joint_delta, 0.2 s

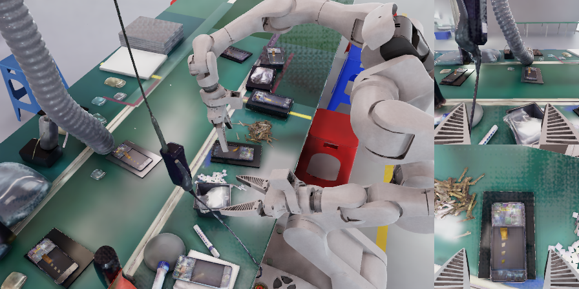R joints 39 -19 -112 -67 2 59 74, 419 -74 85, -25 -6 -97, -24 97 0, 119. L joints 142 -5 -7 -159 -5 -1 -7, 281 256 201, 93 -1 -38, -1 -100 0, 119. Camera 88 835 1020, 27 -65 -71, -92 -38 0

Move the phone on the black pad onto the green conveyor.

R499503498506503504501499
